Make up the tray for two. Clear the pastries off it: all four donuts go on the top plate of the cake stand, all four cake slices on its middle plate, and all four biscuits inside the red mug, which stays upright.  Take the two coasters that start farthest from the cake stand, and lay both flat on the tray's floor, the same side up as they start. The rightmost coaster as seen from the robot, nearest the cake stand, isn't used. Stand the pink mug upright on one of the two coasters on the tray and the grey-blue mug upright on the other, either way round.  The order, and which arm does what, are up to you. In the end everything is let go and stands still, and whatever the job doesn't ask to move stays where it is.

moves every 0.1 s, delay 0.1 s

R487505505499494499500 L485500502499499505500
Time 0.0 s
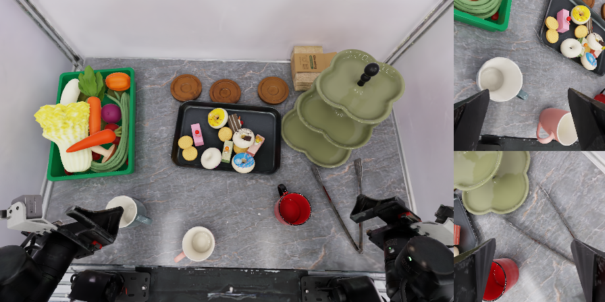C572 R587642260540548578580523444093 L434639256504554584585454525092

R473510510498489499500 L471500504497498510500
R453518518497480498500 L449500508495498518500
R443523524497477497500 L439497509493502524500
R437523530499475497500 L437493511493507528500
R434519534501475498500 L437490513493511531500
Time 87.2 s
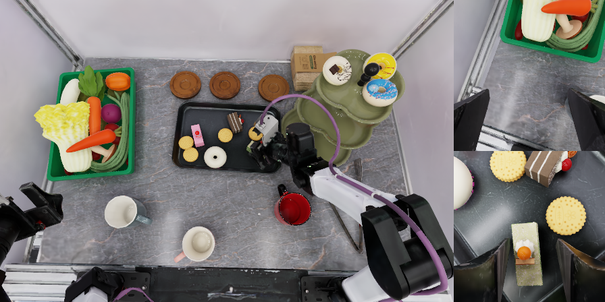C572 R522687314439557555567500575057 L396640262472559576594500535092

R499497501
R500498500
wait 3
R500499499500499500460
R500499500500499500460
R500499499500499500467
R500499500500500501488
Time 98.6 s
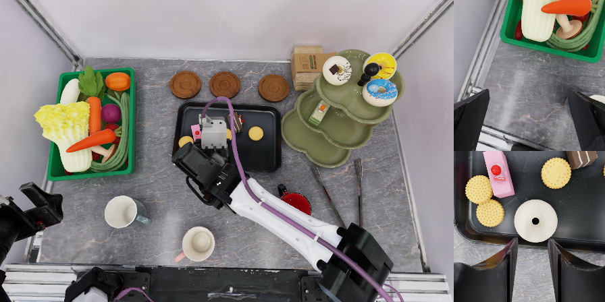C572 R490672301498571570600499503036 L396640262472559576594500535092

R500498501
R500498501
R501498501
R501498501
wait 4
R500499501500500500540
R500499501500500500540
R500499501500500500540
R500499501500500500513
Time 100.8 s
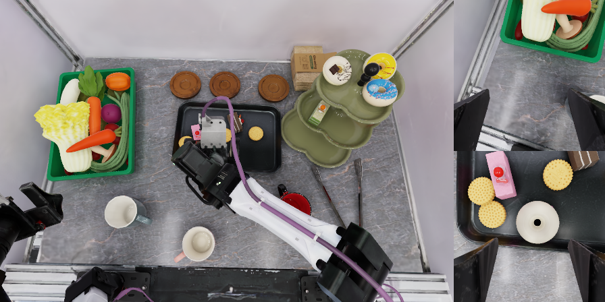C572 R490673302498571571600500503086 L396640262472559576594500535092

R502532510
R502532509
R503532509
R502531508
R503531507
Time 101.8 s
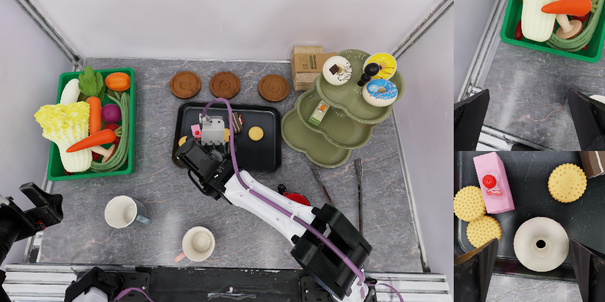C572 R489684308497570571600501503086 L396640262472559576594500535092

R505515499
R505516499
R505516499
R505514499
R503510500
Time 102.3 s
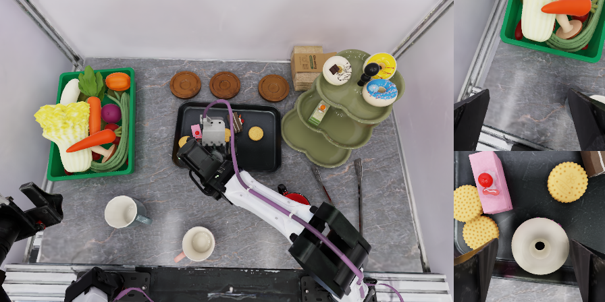C572 R490687308498571570600500504086 L396640262472559576594500535092

R501503500
hold
R499498500
hold
hold
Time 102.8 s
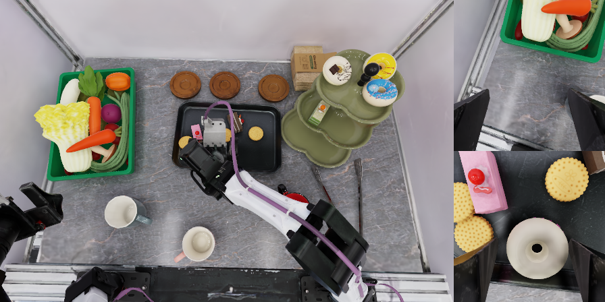C572 R490689308498571570600500504086 L396640262472559576594500535092

R500499499500500500471
R500499499500501500471
R500499499500501500479
R500499500500500500491
R500499499500500500491
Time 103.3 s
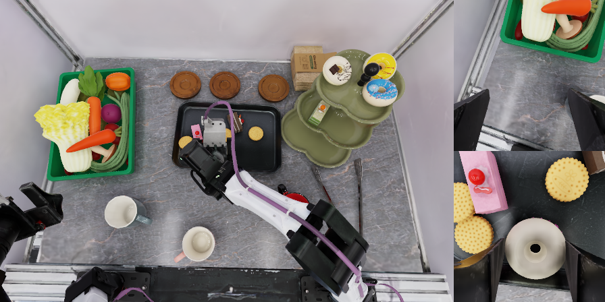C572 R490689308498571570600500504068 L396640262472559576594500535092

R500499500500500500491
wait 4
R506487503
R512475506
R521459509500501500490
R529442512
R537427510502504501490
R540418507503506502490
R544417502503509502490
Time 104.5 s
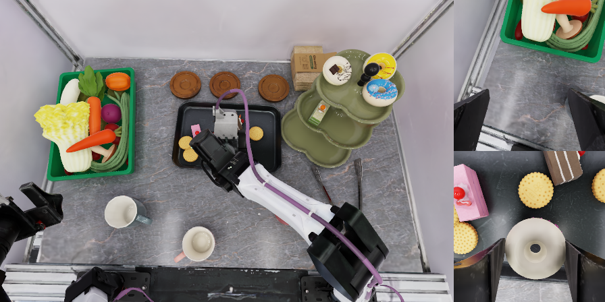C572 R501676310502572569600498499068 L396640262472559576594500535092

R549421498502511502490
R554425495501513501490
R558428492500515500490
R559429492500516500490
R560429491501516499490
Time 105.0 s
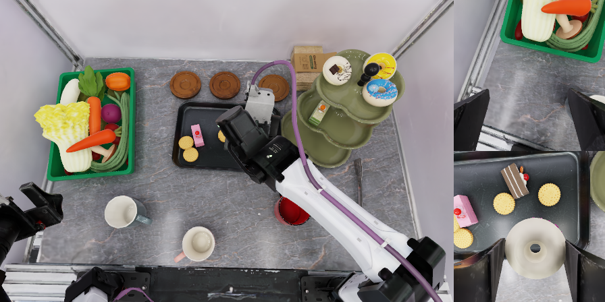C572 R518651310510572569599500486068 L396640262472559576594500535092

R563430489501517499490
R564430487501517498490
R564430486500517498490
R564431485500517498490
R566435486500517498490
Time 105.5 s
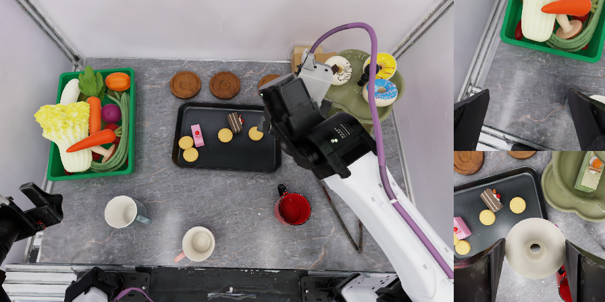C572 R539627310521572567595502468068 L396640262472559576594500535092

R568440486499516497490
R569458498497515496490
R568476511495513495490
R556500519493509495490
R541513520492505495490
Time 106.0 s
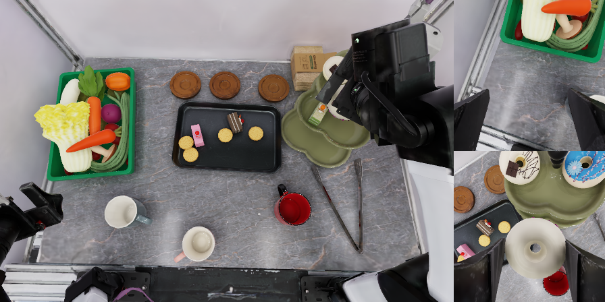C572 R564607313535569564586504449068 L396640262472559576594500535092

R520513511493500497490
R506503505497498499490
R499496501500497500490
R499495499
R499496499
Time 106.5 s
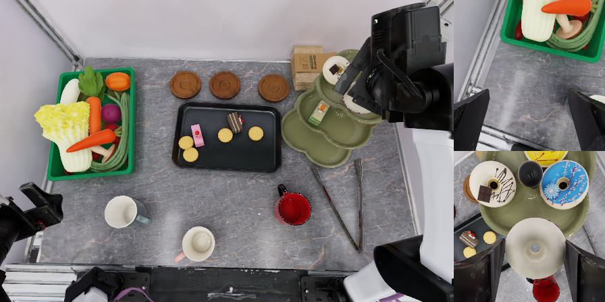C572 R570612316538572559585499447068 L396640262472559576594500535092

R499496499
R499496499
R499496499
R500496499
R500496499
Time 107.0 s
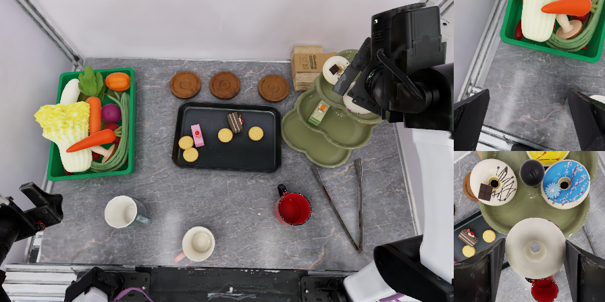C572 R570612316537572559586499448068 L396640262472559576594500535092

R500496499
R500496499
R500497499
R501498499
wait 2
R504506507500501499490
R508513514500501497490
R509521519500501497490
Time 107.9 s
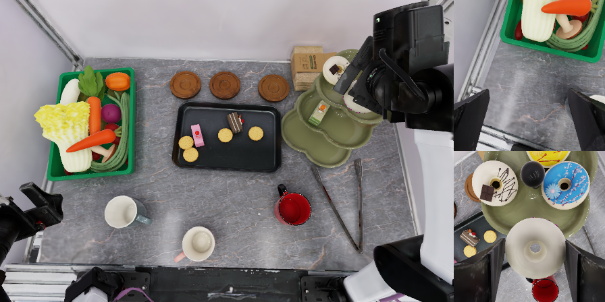C572 R570611316537571560586499449068 L396640262472559576594500535092

R510528521500501497490
R509525519502502498490
R507518516504501498490
R505505512506501499490
R504498509506501499490
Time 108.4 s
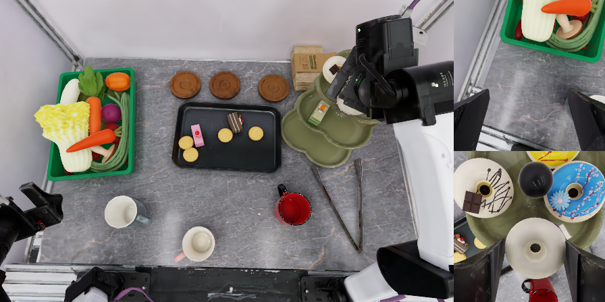C572 R571623320538573556586494449068 L396640262472559576594500535092

R505494507506501500490
R505496505504501499490
R505499504502502499490
R505501504
R504501503
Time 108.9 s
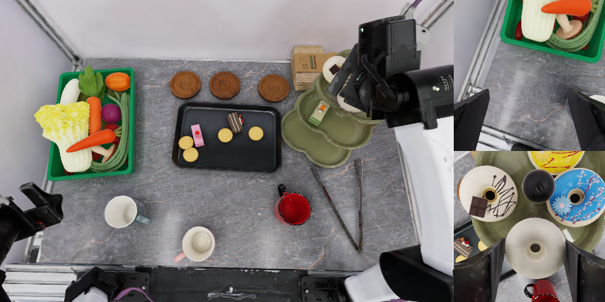C572 R572621321538571559586497449068 L396640262472559576594500535092

R504502503
R503502502
R502502501
R501502500
R501502500
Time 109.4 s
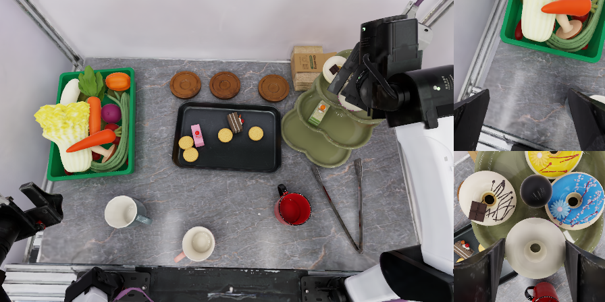C572 R573621322539570560585497448068 L396640262472559576594500535092

R500503500
R500503500
R500503500
R499502500
hold
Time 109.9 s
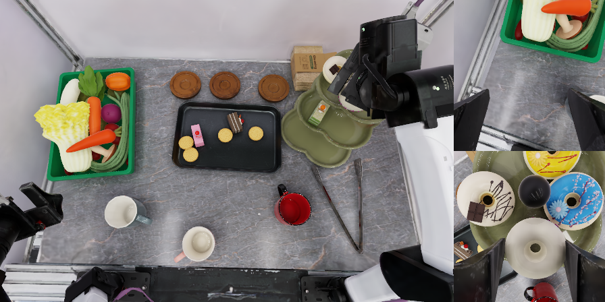C572 R573621322540570559585496447068 L396640262472559576594500535092

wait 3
R500501500500500500514
R500501500500500500511
R500501500500500500509
R499501501
R499500501
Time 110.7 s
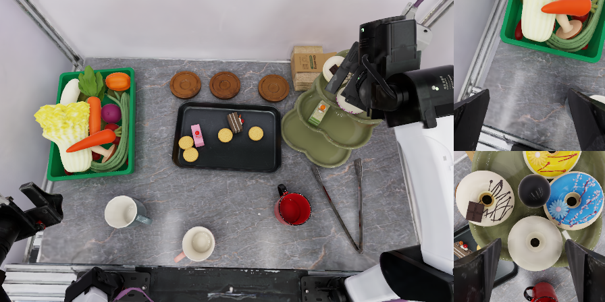C572 R573621322540570559585496447078 L396640262472559576594500535092

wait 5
R498489496
R496477492
R487467479
R480463466499499500500
R468476446495498500500
R462487435493497499500
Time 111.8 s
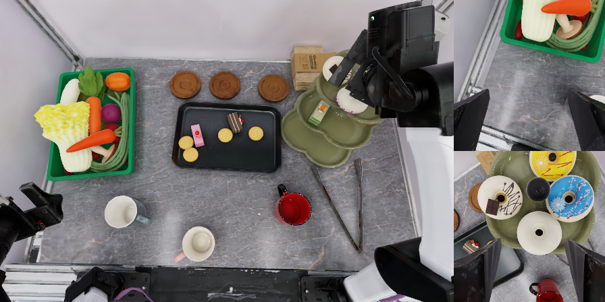C572 R567609318538567564586500448078 L396640262472559576594500535092

R460496428493497499500
R461494424495497499500
R464509442496492500500
R467526463496486500500
R473549493494481500500
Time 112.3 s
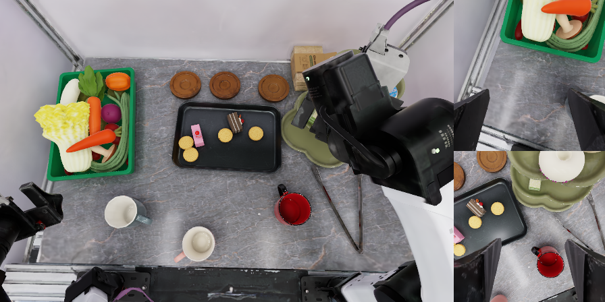C572 R548613296532572562591494460078 L396640262472559576594500535092

R472555520496477502500
R466556536498472505500
R464554543499469507500
R464551544499468508500
R462550545499466508500
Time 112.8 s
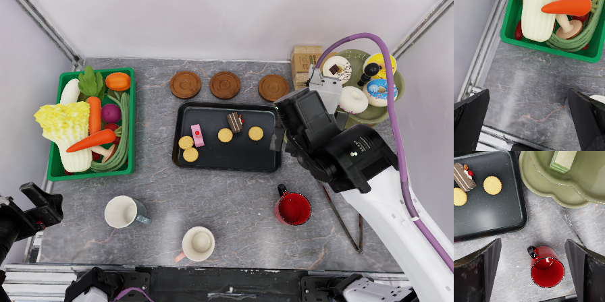C572 R541639303517578560598491484078 L396640262472559576594500535092

R461555546498465507500
R461563544497465505500
R462563541496465505500
R463559540497466506500
R467546534499470506500
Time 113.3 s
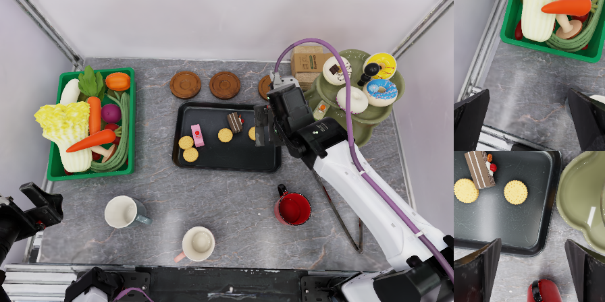C572 R531663317494583556598495519078 L396640262472559576594500535092

R472536528500474506500
R478516519501481505500
R483502513502486505500
R487493510503491505500
R489489510503493505500
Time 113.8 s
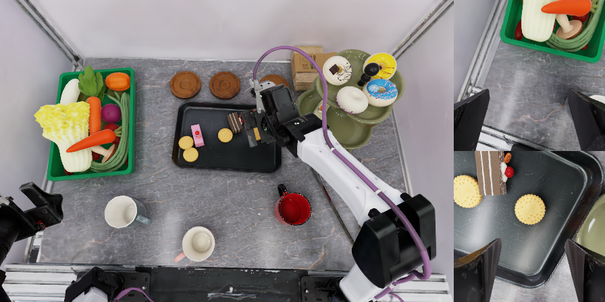C572 R527675322483584551593497536078 L396640262472559576594500535092

R491489509503495505500
R492490508502496504500
R493492507502497504500
R495496504501498502500
R498501500
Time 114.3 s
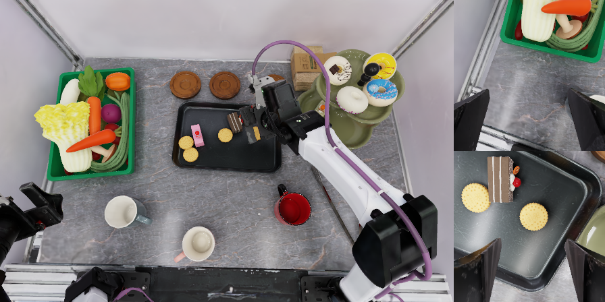C572 R524671324478582553592499540078 L396640262472559576594500535092

R500503498
R501503499
R501503499
R501502499
R501502499
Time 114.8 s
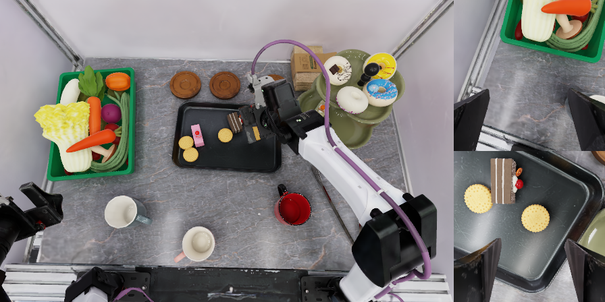C572 R524672324477582553592500540078 L396640262472559576594500535092

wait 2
R499511501499500500493
R498521504499500500493
R497530506499500500495
R497537506
R498536505
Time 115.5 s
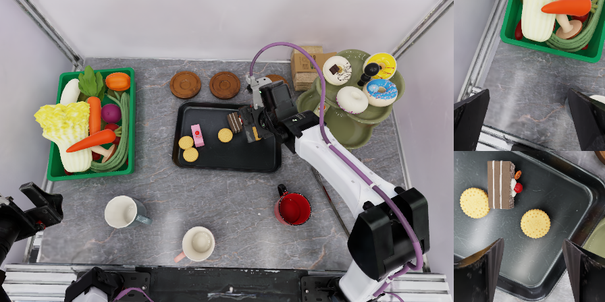C572 R523678326477582552592500540072 L396640262472559576594500535092

R498534504
R498526503
R499520503
R500515501
R500513500
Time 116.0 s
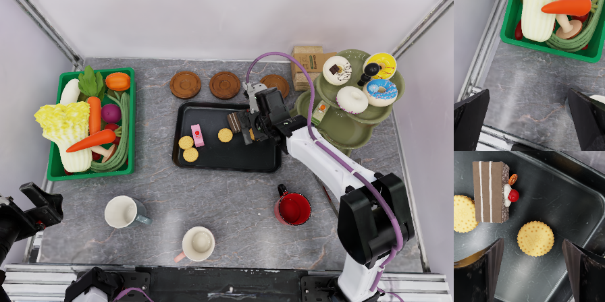C572 R522686328477582552592500540072 L396640262472559576594500535092

R501511498
R502510496
R502509495
R503508495
R503508494
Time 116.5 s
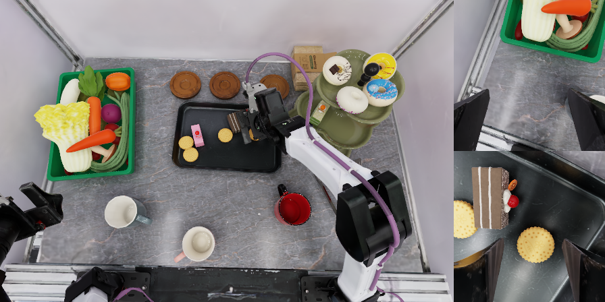C572 R522687329477581553592500540072 L396640262472559576594500535092

R503508494
R502507495
R501504497
hold
hold
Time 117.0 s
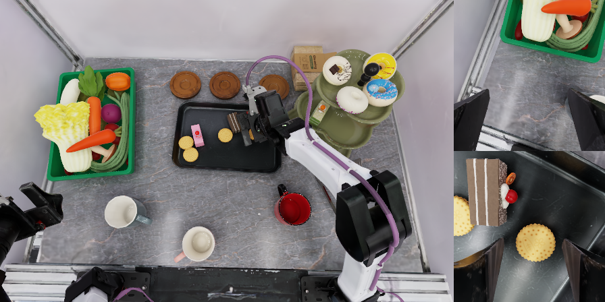C572 R522689328477582552592500540072 L396640262472559576594500535092

hold
R501500500500500500463
R500500500500500500463
R500500500500500500473
R500500500500500500490
R500500500500500500490
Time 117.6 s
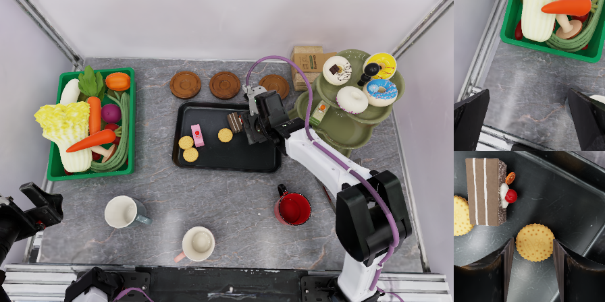C572 R522689328477582552592500540046 L396640262472559576594500535092

R500500500500500500490
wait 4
R503488494
R507476488
R512461478
R516445469499499499490
R519434458497497498490
R520429451495495497490
R522437438491493494490
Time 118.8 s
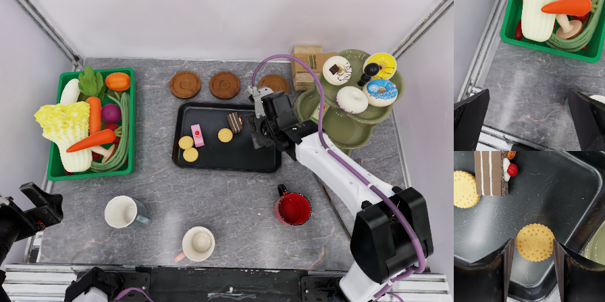C572 R527676319477583551591500541046 L396640262472559576594500535092

R525449427486492491490
R527460418482491489490
R529465413481490489490
R529470409480489488490
R529474406480488488490
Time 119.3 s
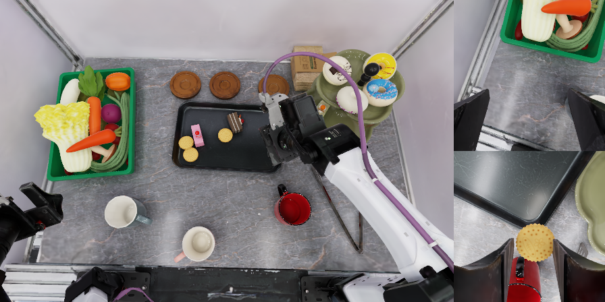C572 R535660297482591537588498548046 L396640262472559576594500535092

R529487406480488488490
R529499407479489488490
R526509421482490490490
R521512436485492492490
R514506459491494495490
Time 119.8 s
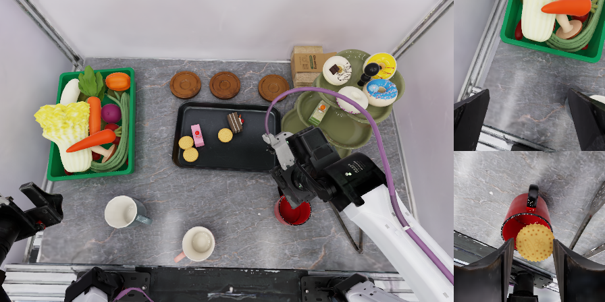C572 R543661270489598516581499558046 L396640262472559576594500535092

R508499475495496497490
R504494485497497498490
R503493488
R503493488
R503493488
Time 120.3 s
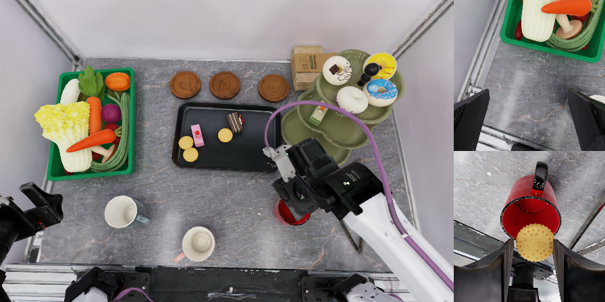C572 R544662266491599513580500560046 L396640262472559576594500535092

R503493490
R502493493
R501495497
R500497500
R499499502
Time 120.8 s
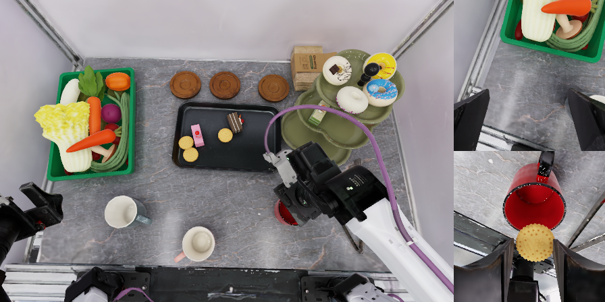C572 R545661263492599510579500561046 L396640262472559576594500535092

R498499504
R498499504
R498499504
R498499503
R499500502
R499501502
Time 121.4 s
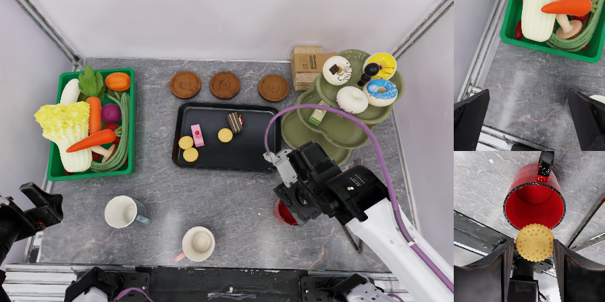C572 R545660263492599510579500561046 L396640262472559576594500535092

R499501502
hold
R499511502
R498522503501501501490
R498532503
R500540501
R500537501
R499533503
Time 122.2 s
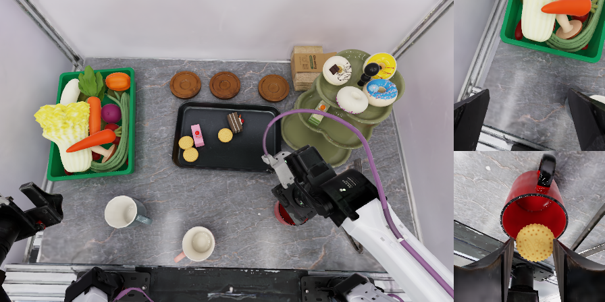C572 R545668264491599511579500561046 L396640262472559576594500535092

R499530502
R500529501
R501523499
R502517498
R502512498
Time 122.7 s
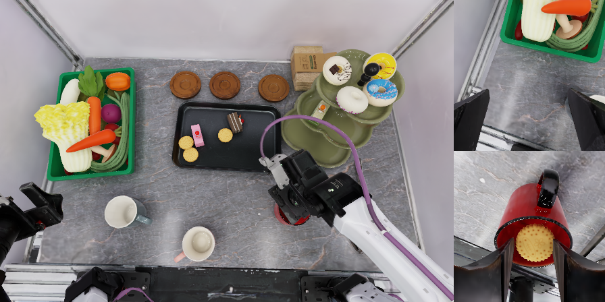C572 R544675265490599513579500561046 L396640262472559576594500535092

R502510497
R503510495
R504510495497501499490
R504509495497501499490
R502506496
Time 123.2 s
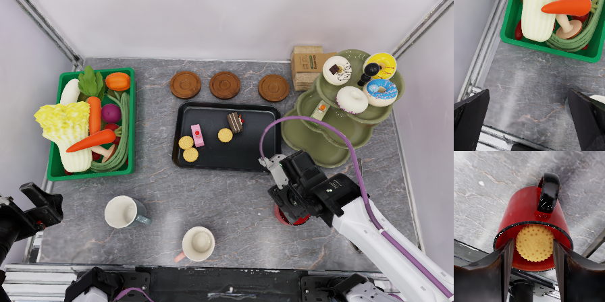C572 R544677264491599512579500561046 L396640262472559576594500535092

R500502498
hold
hold
hold
R500500500500500500514
R500500500500500500505
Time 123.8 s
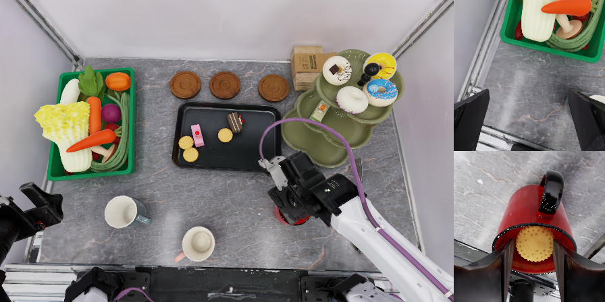C572 R544677264491599511579500561047 L396640262472559576594500535092

hold
hold
hold
hold
hold
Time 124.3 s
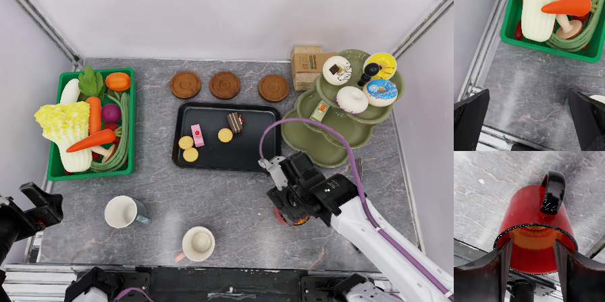C572 R544677264490599511579501561051 L396640262472559576594500535092

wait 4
R501486500
R501473500
R496456505502503500500
R491441512504506500500
R476455530509515501500
R465477543510523501500
R456501552511529501500
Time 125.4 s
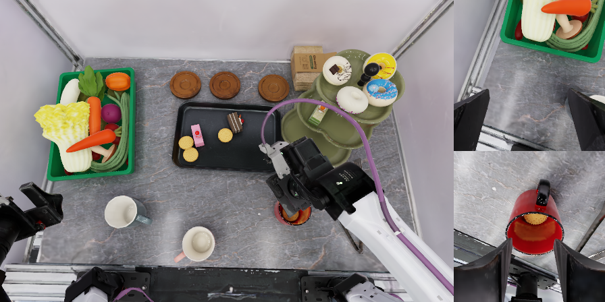C572 R538662272489597520584499554051 L396640262472559576594500535092

R451512561512533501500
R447508570518535503500
R443501577522537505500
R442498580524537506500
R444499579524538506500
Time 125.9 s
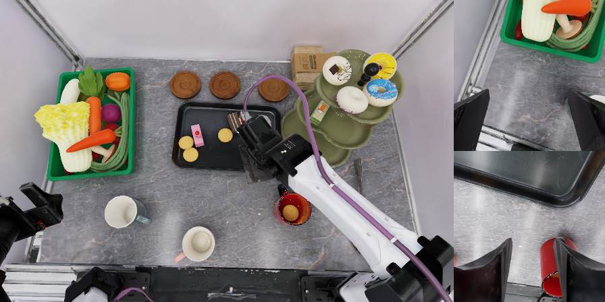C572 R519670294499594533598494520051 L396640262472559576594500535092

R447500576523537505500
R450500573522537504500
R459498562519532503500
R471497548515528502500
R490495525509520499500
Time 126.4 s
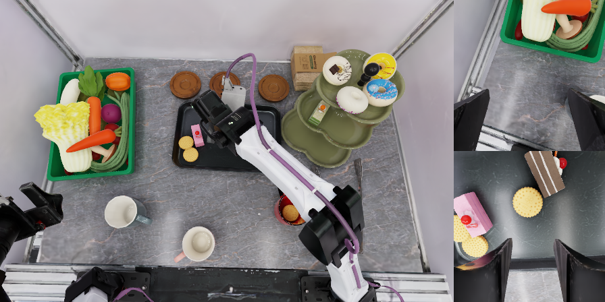C572 R498674321508585552598501483051 L396640262472559576594500535092

R502492510506513497500
R509491501503508496500
R508490500503505497500
R505490501503503497500
R504490502504502498500
